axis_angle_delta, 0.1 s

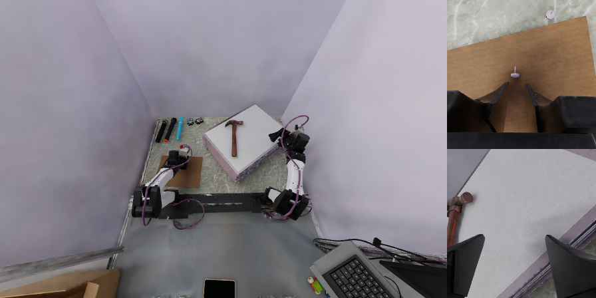R 341 -351 252, 93 15 -33, -4 -85 -52, 87. L 262 265 28, 63 -21 -74, -31 -95 1, 23. Camera -170 18 977, 51 -3 -86, -2 -100 3

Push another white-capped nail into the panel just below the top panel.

right position: 0.0 0.0 0.0; rotation: -0.44 -0.75 0.49 0.1
left position: 1.0 -0.1 0.7; rotation: -0.13 -0.99 -0.03 3.6; gripper: 2.2
